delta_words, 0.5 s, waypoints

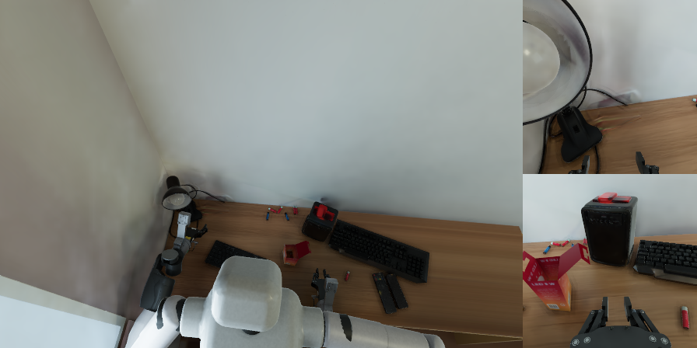R 289 1264 317, 8 37 93, 99 6 -11, 23. L -258 1235 514, 17 58 80, 98 0 -21, 70. Camera 1362, 2 84 54, 100 -3 0

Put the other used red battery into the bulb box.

R right 131 down 61 near 11 tipnear 23 cw 12 tipleft 2 close 1 L right 0 open 1
